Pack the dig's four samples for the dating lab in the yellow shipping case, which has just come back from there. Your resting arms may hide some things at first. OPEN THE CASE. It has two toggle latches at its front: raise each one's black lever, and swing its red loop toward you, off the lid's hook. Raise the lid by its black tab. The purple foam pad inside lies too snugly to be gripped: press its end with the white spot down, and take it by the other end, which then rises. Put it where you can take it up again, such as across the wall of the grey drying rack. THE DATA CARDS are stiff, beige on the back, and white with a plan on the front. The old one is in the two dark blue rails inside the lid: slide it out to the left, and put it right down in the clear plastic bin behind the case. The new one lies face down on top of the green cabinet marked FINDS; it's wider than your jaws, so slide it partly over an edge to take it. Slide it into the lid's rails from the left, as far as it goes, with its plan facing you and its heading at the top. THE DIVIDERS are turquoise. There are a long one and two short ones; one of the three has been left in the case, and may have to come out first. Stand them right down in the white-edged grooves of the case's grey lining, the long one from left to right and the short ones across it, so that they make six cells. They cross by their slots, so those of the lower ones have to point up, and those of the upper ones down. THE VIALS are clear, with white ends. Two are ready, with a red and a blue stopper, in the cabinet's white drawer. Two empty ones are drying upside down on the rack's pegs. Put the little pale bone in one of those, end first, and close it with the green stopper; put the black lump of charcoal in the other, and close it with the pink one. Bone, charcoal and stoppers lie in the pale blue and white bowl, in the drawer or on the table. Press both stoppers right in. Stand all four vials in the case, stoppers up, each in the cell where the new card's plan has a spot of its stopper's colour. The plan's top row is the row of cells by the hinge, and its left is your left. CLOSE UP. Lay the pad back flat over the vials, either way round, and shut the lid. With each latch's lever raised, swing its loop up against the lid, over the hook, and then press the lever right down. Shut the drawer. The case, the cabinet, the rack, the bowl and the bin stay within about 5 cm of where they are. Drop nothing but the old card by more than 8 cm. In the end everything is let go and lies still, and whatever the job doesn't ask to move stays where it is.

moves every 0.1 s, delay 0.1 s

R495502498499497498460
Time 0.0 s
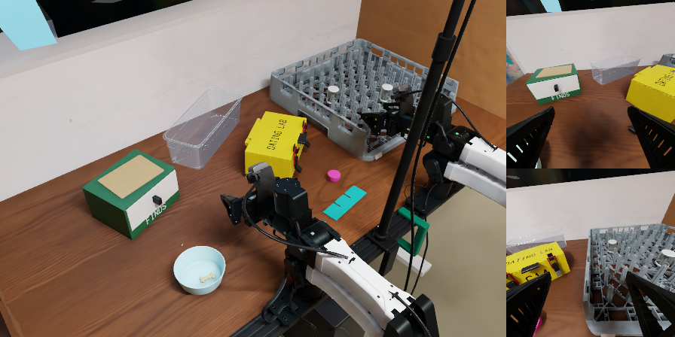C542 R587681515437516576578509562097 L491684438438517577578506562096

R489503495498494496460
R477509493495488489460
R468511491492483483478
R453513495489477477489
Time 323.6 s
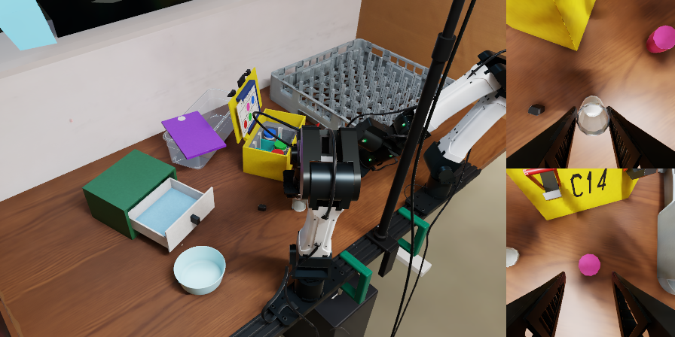C542 R563712485450577541563500577059 L532714461498591542600501502039

hold
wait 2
R497504501500500501493 L500501499499500499520
R495508503500500501493 L500501499499500500520
R495514505 L500501499499500500518
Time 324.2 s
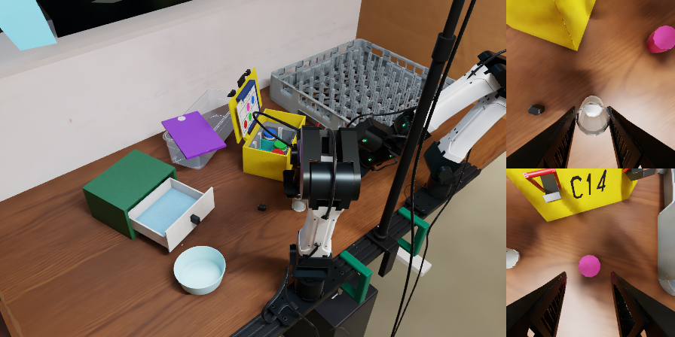C542 R562712485449576541564501577055 L532714461498591542600501502048

R496518505500499497500
R496518505499499497500 L500491498
R496518504499499497500 L500485495
R499513502499499497500 L500467494502499499500
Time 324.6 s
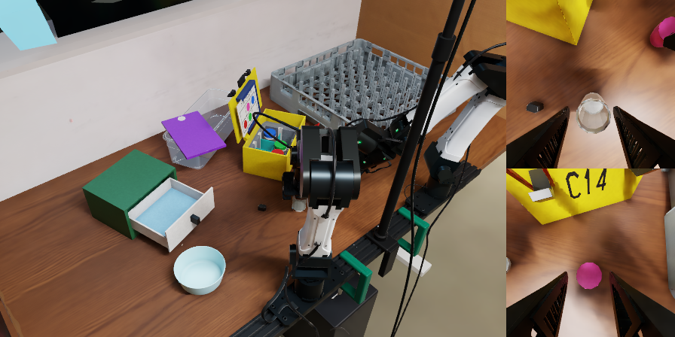C542 R559717488448575541564502576053 L532715457498593537600502502057

R501509499500498497500 L499450496505498499500
R501505498 L489453509503484495484
R501504498 L478464520500469491484
R501504498 L469483519493457487492
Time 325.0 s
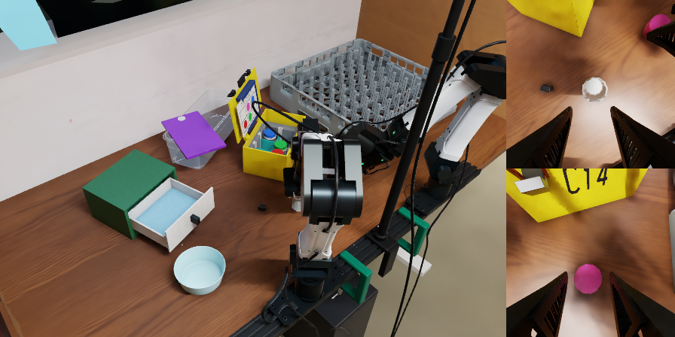C542 R560718488449575541564501577053 L529705454496594533599500512042

R501504499 L467494515490451485500
R500503499 L469497513490448485500
R500502499 L470497513491447485500
L471498512491446485500
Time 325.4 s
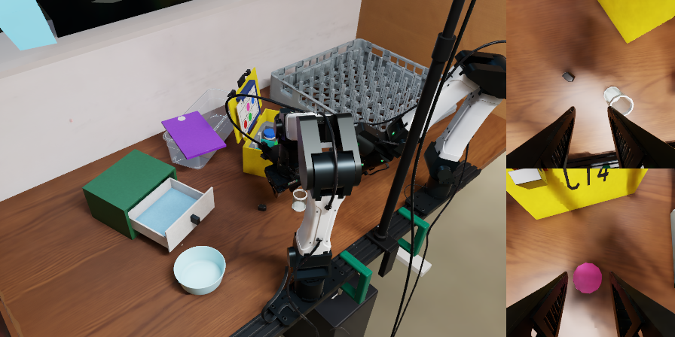C542 R560719488450576541563500577053 L518707455495599512580497560042

L471499512491445486500
L472501511492447487500
L472503511492449489500
R500500500500500500460 L483508510496464493500
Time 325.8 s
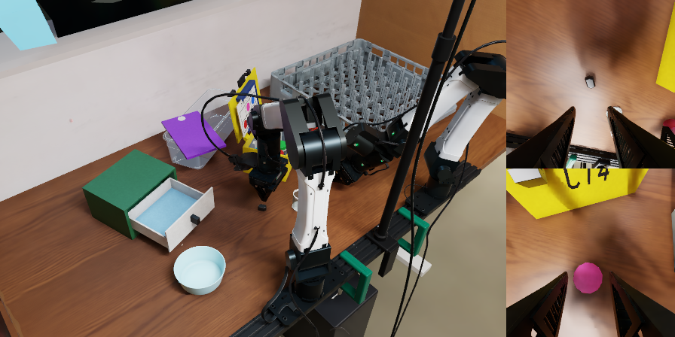C542 R560719488450576541563500578053 L508710456504600497538502592042

R500500500500500500460 L492512511500478496500
R500500500500500500464 L499506509502489497500
R500500500500500500464 L500502506502494497500
R500500500500500500464 L500500503502496497500
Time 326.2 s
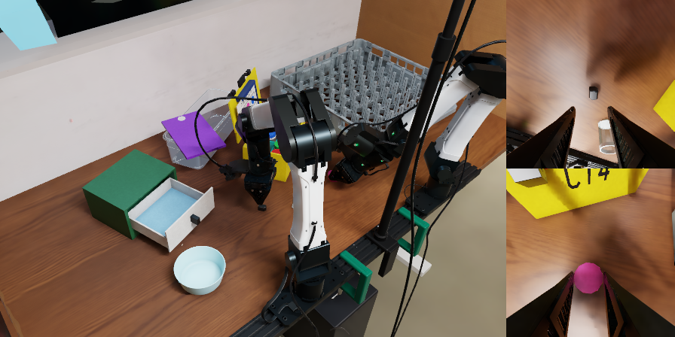C542 R560719488450576541563500578037 L506713457507600495523503597042

L500499503502496498500
L500499503501497498500
L500499502501497498500
L499499502501497498500
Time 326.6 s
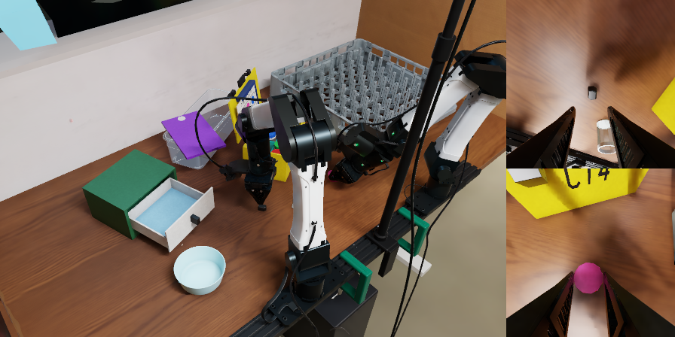C542 R560719488450576541563500578037 L506713457507600496522502598042

hold
hold
hold
L500499502
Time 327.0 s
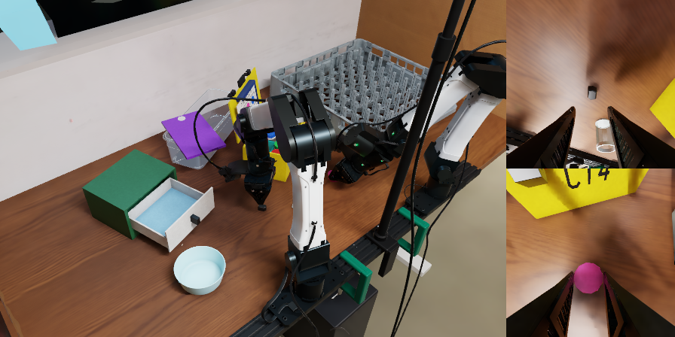C542 R560719488450576541563500578037 L506713457509600497520501598042

L499499502
L499499502
L499499502
L499499502
L499499502
L499499502
L499499501
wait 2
L499505500500502500492
L499511500500503500492
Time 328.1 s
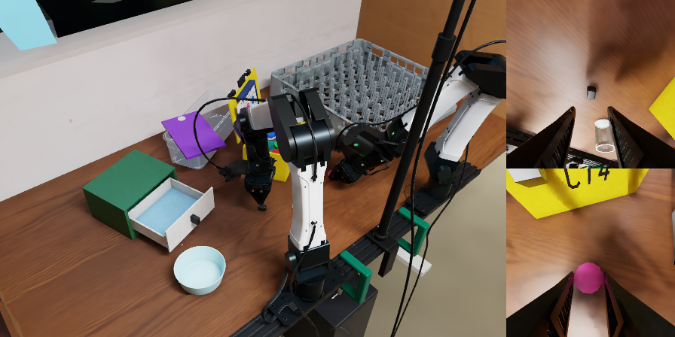C542 R560719488450576541563500578037 L506713458509600497520501598039

L499518499500503500500
L501522495499504500500
L503524490497505499500
L504526486495505498500
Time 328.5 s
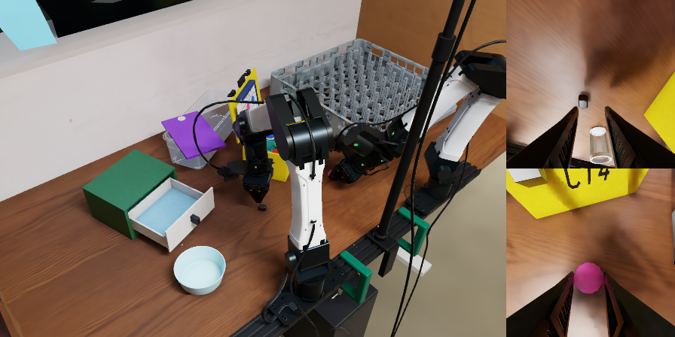C542 R560719488450576541563500578037 L505718461508600501522498598035

L504519487496504498500
L504513487496503499500
L504508488497502499500
L504508488497502499500
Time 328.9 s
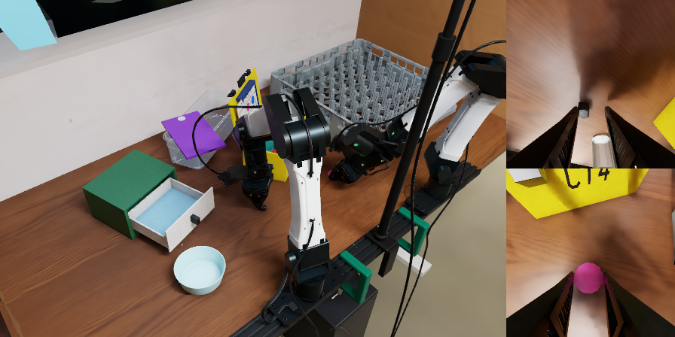C542 R560719488450576541563500578037 L505720461508600500524498597035

L504508488497502499500
L504508488497502499500
L504507488497501499500
L504507488497501499500
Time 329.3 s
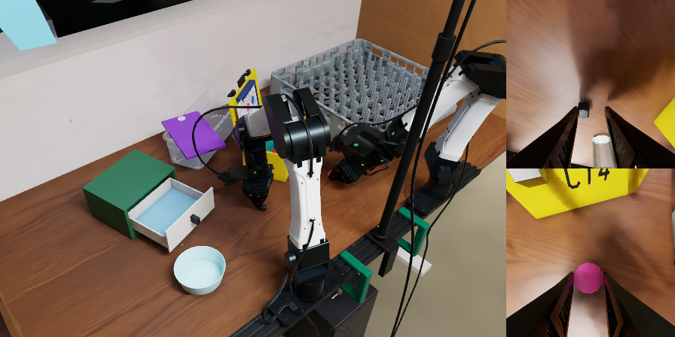C542 R560719488450576541563500578037 L505721461508600500524498597035

L504502488
L504498488498501500500
L504493488499501500500
L504488489501501501500
L503488491
L502490494
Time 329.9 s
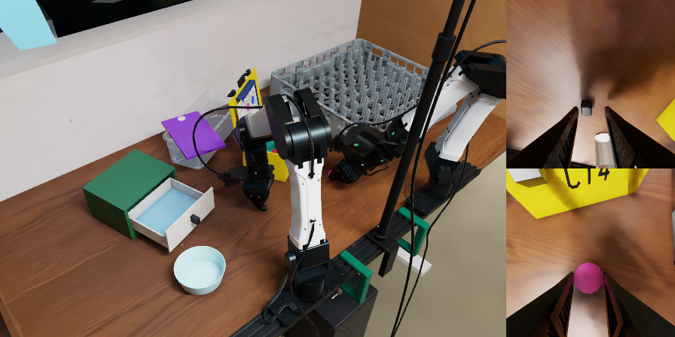C542 R560719488450576541563500578037 L506719459508600501524498597035

L502494494
L502496494
L502496494500501500513
L502496494500501500513
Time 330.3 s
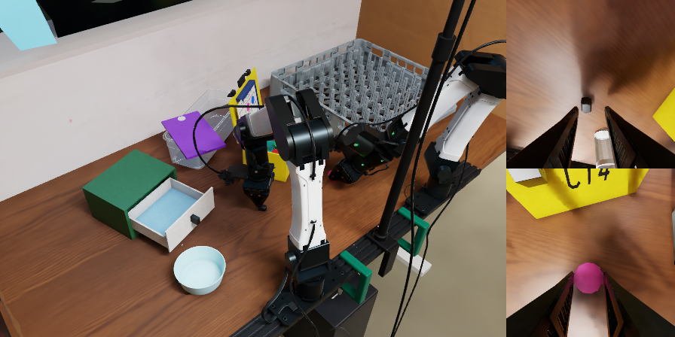C542 R560719488450576541563500578037 L506718459508600501525497597041

L501496496500501501507
L500497498
L500504499499500500500
L500510498498500499500
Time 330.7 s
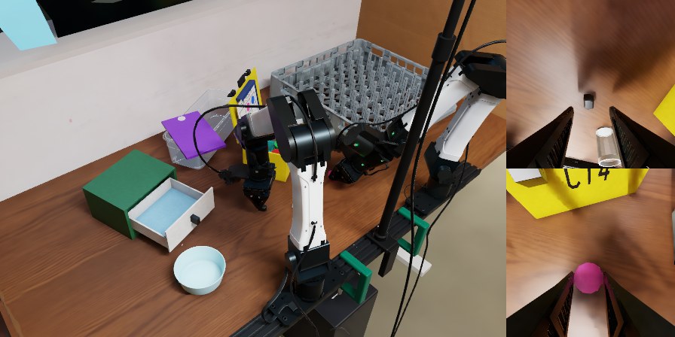C542 R560719488450576541563500578037 L506717458507600501525497597047

L500515499497500499500
L500519498495500499500
L500518499496500499500
L500514499496500499500
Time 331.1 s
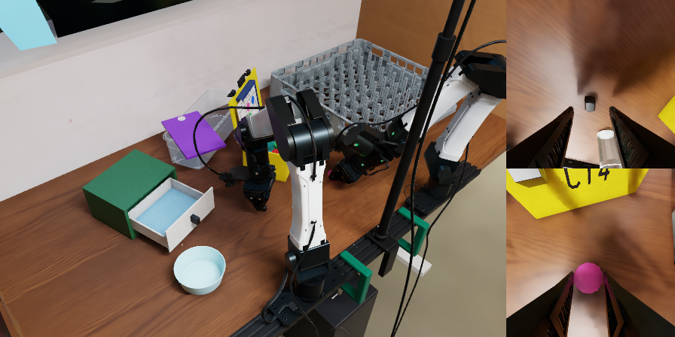C542 R560719488450576541563500578037 L506720458508600499525499597047

L500509499
L500509499
L500508500
L500508500
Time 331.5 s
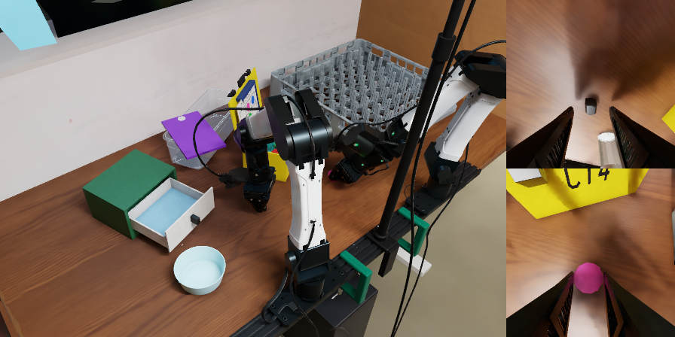C542 R560719488450576541563500578037 L506721458509600498525500597047

L499506500
L499503502
L498500503
L498500503
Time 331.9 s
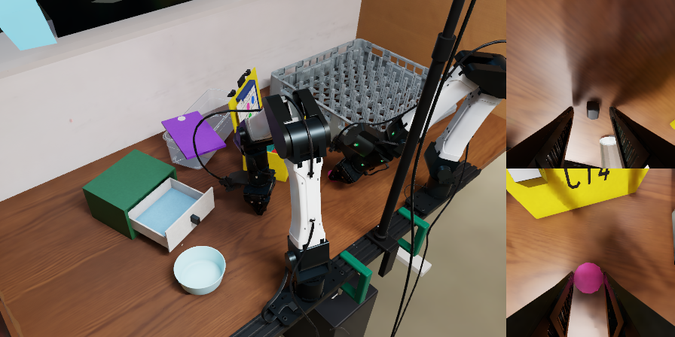C542 R560719488450576541563500578037 L506723457510599496525501597047

L498499502
L498499503
L498498503
L499498503
L499498503
L499499502
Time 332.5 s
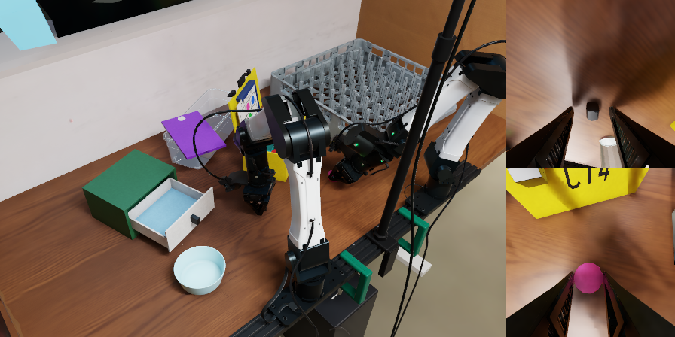C542 R560719488450576541563500578037 L506723457509600496525501597047

hold
hold
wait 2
L501500500500500500460
L500500500500500500460
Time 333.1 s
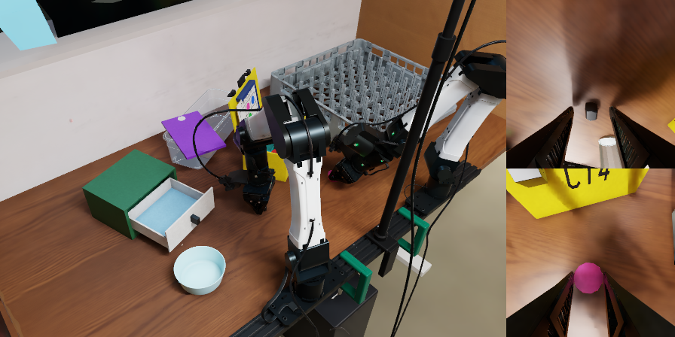C542 R560719488450576541563500578037 L506722458509600496525501597026

L500500500500500500474
L501500500500500500486
L501500500500500500486
L500500500500500500486
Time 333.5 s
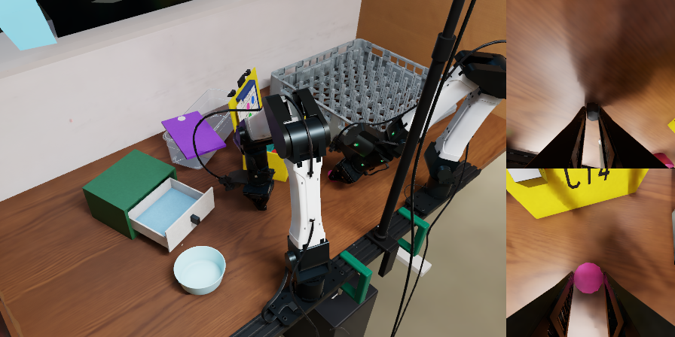C542 R560719488450576541563500578037 L506722458509600496525501597015

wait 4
R500493500 L500492500
R500486500 L500484500
R495473498498495501490 L502472503503502502490
R486461497497489505490 L503463505505504504490
R473457493495475510490 L510461515515515514490
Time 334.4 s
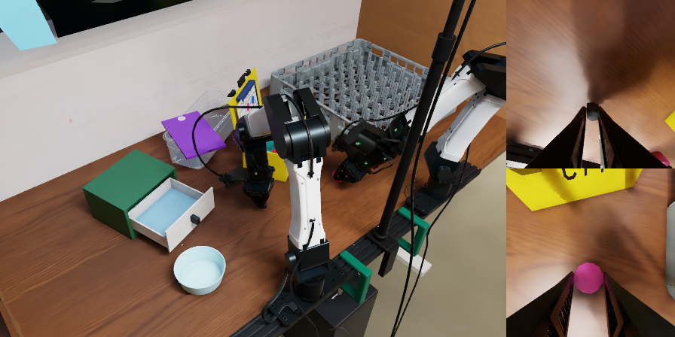C542 R562716488452579538561499579037 L506718457509600495526502597015

R469461489494462511490 L519465524523525522490
R473474482495451509490 L529471514524533528490
R474479475497445510490 L532477496519533530490
R476481470499442514490 L531479485517533533490
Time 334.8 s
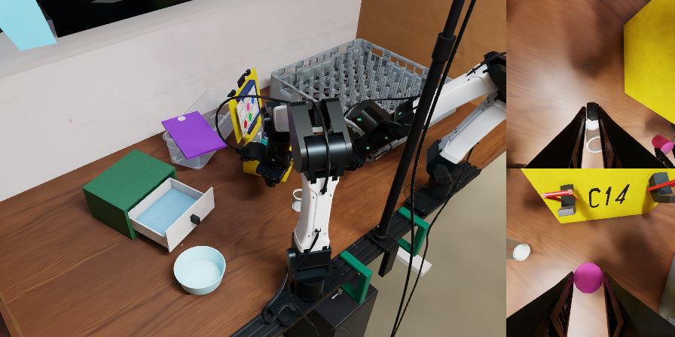C542 R558710488438577514532508595037 L516706467487595527556484582015

R479483469500441518490 L530477482517533534490
R485483467502442523490 L532484479517532531490
R489482465504443527490 L534492479516530528490
R492476468502451531490 L519509481509518520490
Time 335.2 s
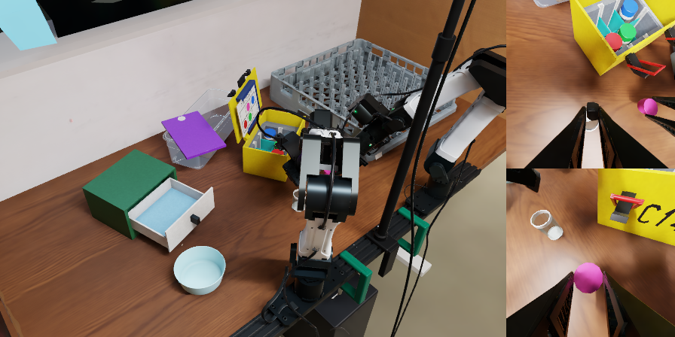C542 R555711481431569479480509597037 L531699464477579557585488551015

R495472473499460532490 L502520486502508514490
R496470481496471528490 L492518490498501509490
R497473485494480523490 L492514491497500506490
R497477490495487516490 L495509492498500504490
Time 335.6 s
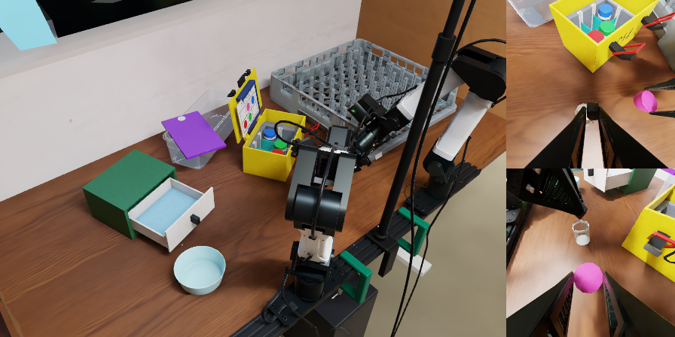C542 R555707476426552456450502586037 L533701462474574562589494545015

R497482493496492511490 L496509492498501503490
R498487495497494507490 L497509492498501502490
R498490497497496505490 L498509492498501502490
R498491498498497504490 L498505494
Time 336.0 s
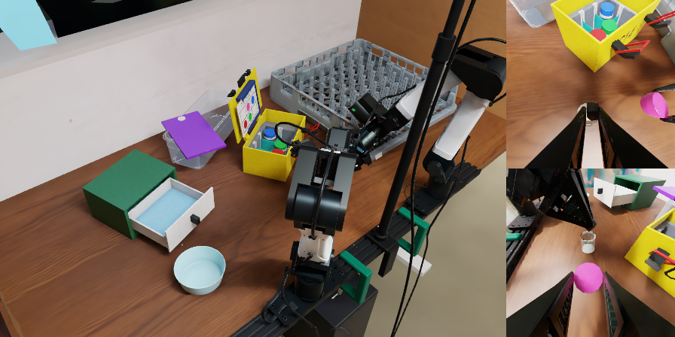C542 R555705474426546451445500584037 L532703461473574561589496545015

R497491499498498503490 L499501497
R497492500498499502490
R497494501
R498495501
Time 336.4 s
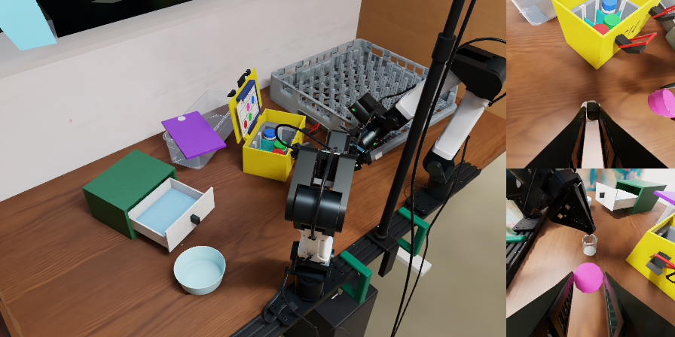C542 R554703474425543449444500583037 L532704460472574561590497544015

R499498501
hold
hold
hold
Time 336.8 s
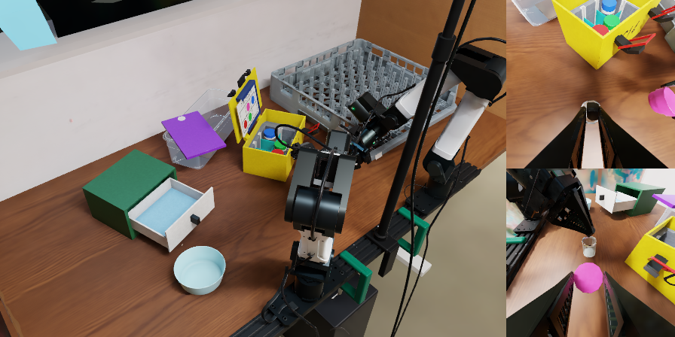C542 R554702474425543449443500583037 L532704460472574561590497544015

hold
L500503499498500500490
L500506499
L500509499496500501490
L500512498495500501490
L500513498495500501490
L500512499495500501490
L500509499496500501490
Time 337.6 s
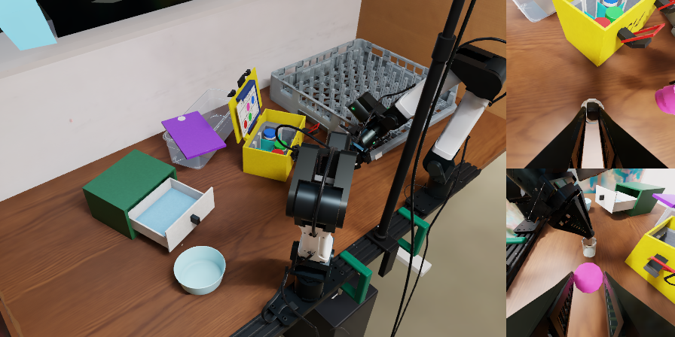C542 R554702474425543449444500583037 L532706460471576558590500544015

L500506499
L500503500
L500503500
L500503500
L500503500
L500502500
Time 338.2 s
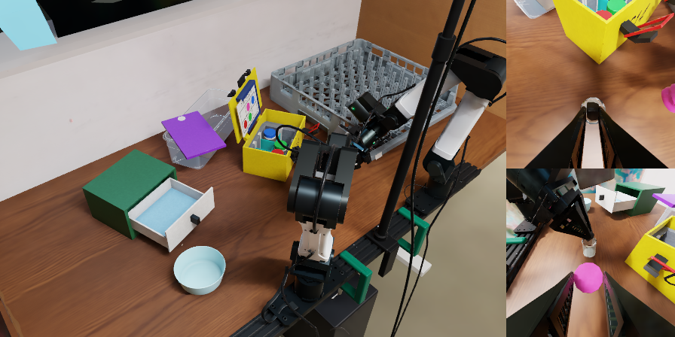C542 R554702474425543449444500583037 L532708459471577557590501544015

hold
hold
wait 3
L500499501500500500516
L500499501500500500516
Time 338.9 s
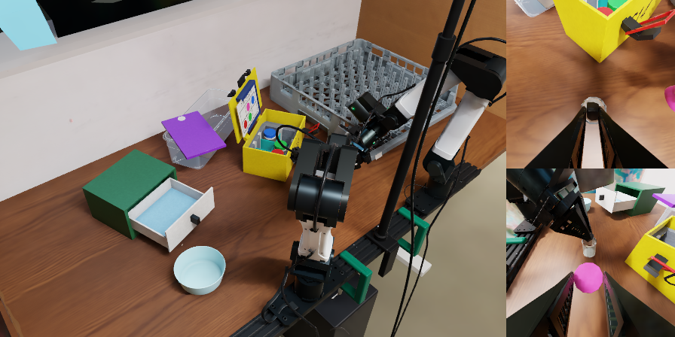C542 R554702474425543449444500583037 L532708459471577556590502544016

L500499501500500500513
hold
hold
hold
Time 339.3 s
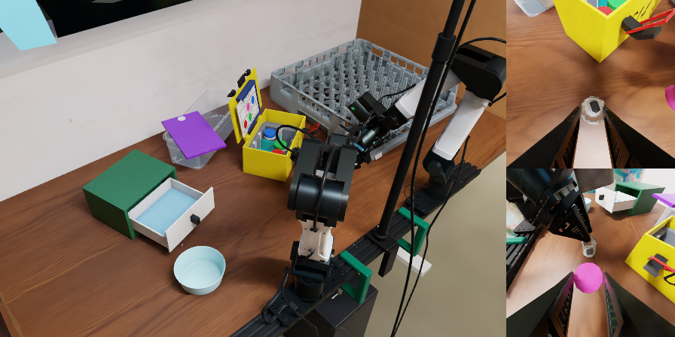C542 R554703474425543449444500583037 L532708459471578556590502544029

L501493500
L502486499
L498471498503498499471
L495458499506497498470
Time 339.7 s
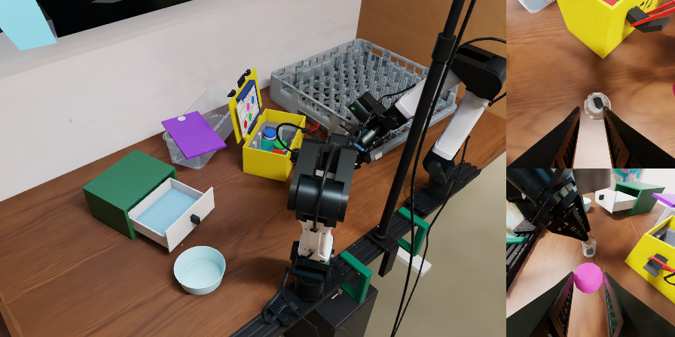C542 R554703474425543449444500583037 L531707457469580552590506544010

L468464495508489498490
L443477490509482499500
L426491479506477500500
L425502469503477501500
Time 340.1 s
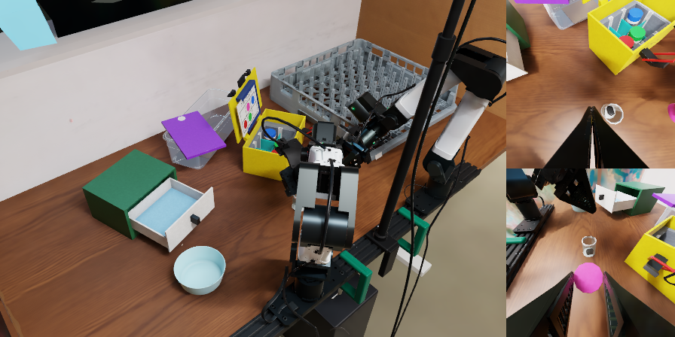C542 R554703474425543449444500583037 L514696454459574553579500561000

L428507463501481501500
L431506462501485502500
L435501462502493504500
L438497462503499507500
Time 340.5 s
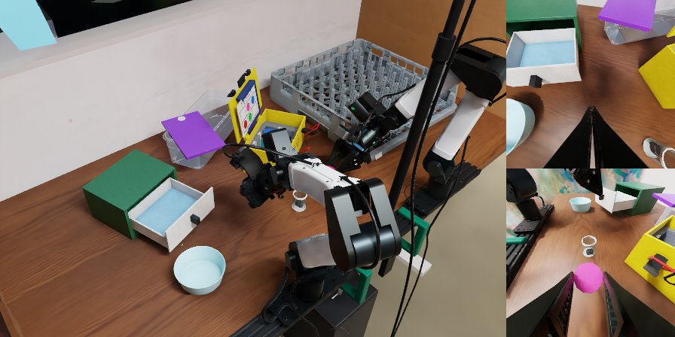C542 R554703474425543449444500583037 L486695441442570542558499582000

L447496462503500508500
L456498464503500508500
L475507483501503504500
L488516501500506501500
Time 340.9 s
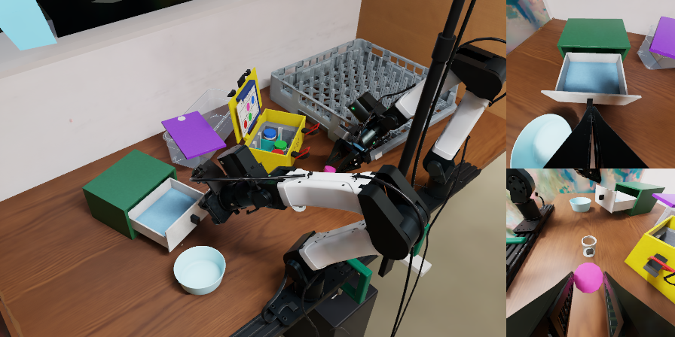C542 R554702474425543449444500583037 L465690428429560538548501588000

L499518508500507498500
L504517503499505496500
L505510500500503498500
L505506500
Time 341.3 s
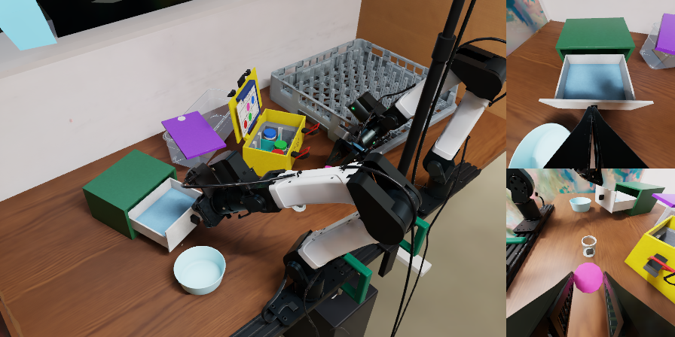C542 R554702474425543449444500583037 L464693430432561540553502585000

L504507499
L504507499
L503505500
L502502501
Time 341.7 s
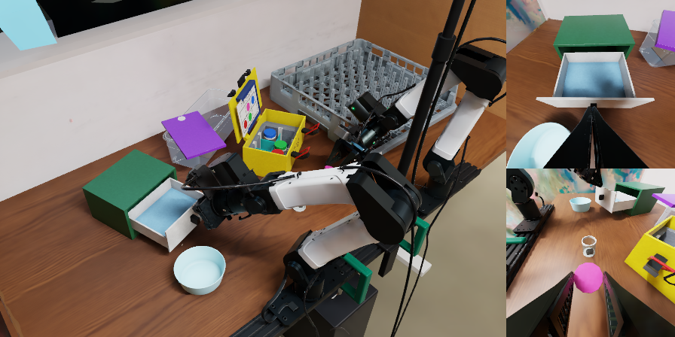C542 R554702474425543449444500583037 L465695430433562541553502584000

hold
hold
hold
hold
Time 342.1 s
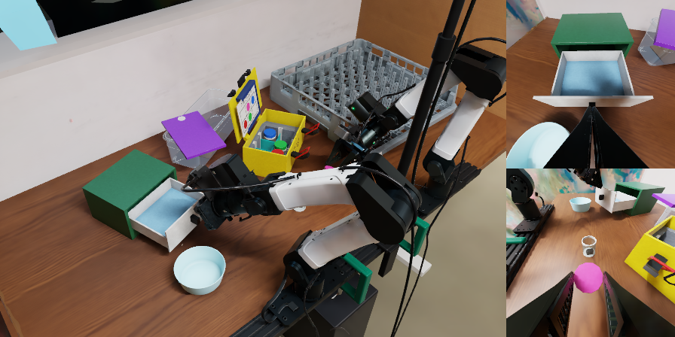C542 R554702474425543449444500583037 L465695430433562542554501584000

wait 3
R495501497501498497490 L495504503
R490502495502497494490 L491508506
R479497487505500487490 L485512510500500498500
R472495479507504479490 L482514512
R465487477510518473490 L475508517
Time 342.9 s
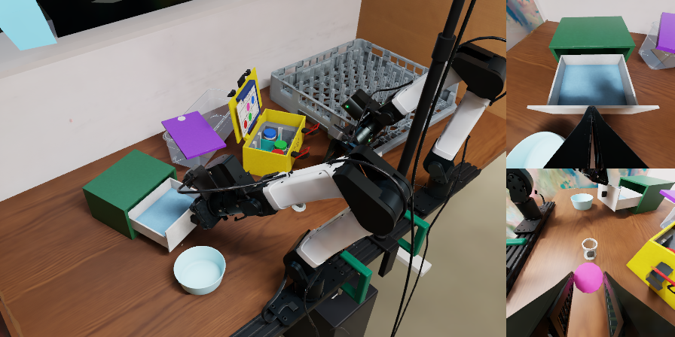C542 R549701469433553447441505580037 L461698433433560543554501584000

R460478483515532472490 L468502521
R458486489518543472490 L460490527
R457500496520550472490 L459490527
R470519504515544477490 L462490525
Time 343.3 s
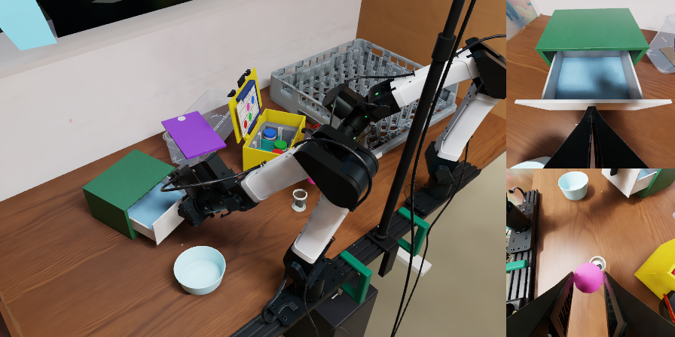C542 R536693457443577472462506592037 L452701439435563541554501584000

R484531509511536484490 L464490524
R495530513507524492490 L469490521502500502500
R497526511505515496490 L472490519502500502500
R498518506504508499490 L475490517502500502500
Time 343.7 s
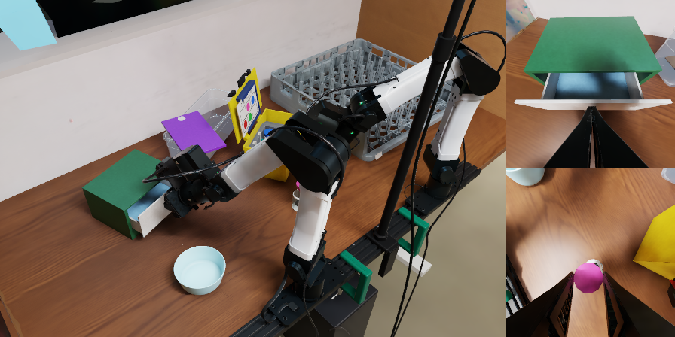C542 R532699458448585492489502599037 L444701444435564541554501584000

R503517503503504497490 L476490516502500502500
R506517501503502496490 L482490513502500502500
R506517500502501496490 L486490510502500502500
R506517500502501496490 L489490508502500502500
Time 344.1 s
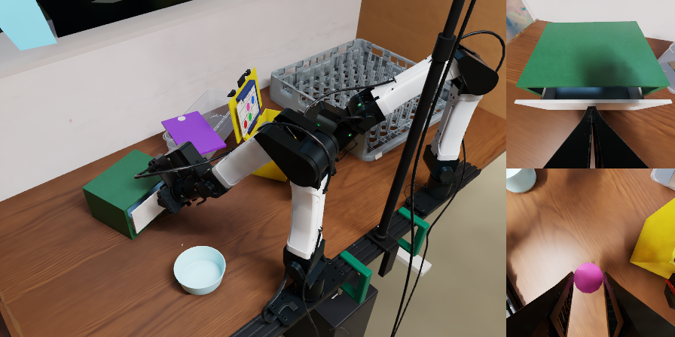C542 R531700459447585494492501600037 L440701446435564541554501584000

R506516500502501496490 L490490508502500502500
R505513500502500497490 L490490507502500502500
R503507500 L490490507502500502500
R501503500 L492491506
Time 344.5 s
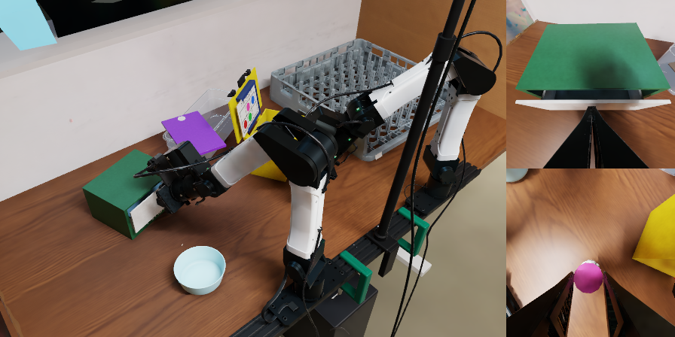C542 R532703459450587496492500600037 L439700447434563542554501584000

L495494504
L498498502
hold
hold
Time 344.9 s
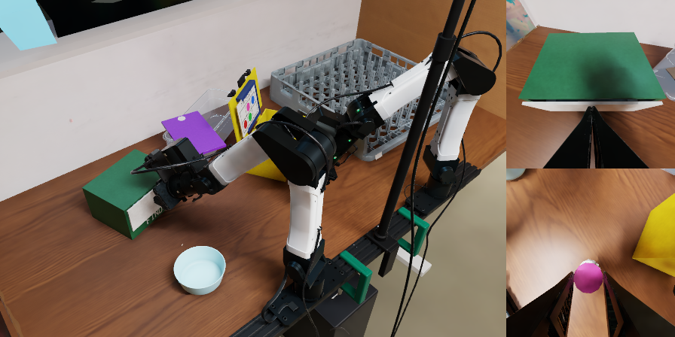C542 R532704459450587496492500600037 L438698448434562542554501584000

hold
R499503500 L496501503
R498505500 L493501505
R499507500 L494501504
R499507500 L496501503
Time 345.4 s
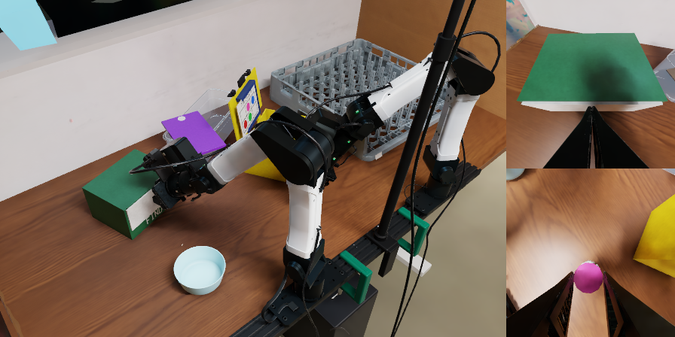C542 R532705459450586496492500600037 L437699449434562542554500584000

R498505500500500502490 L496500503
R497503500499500505490 L496500503
R499502501499500506490 L496500503
R501501501499500506490 L497500503
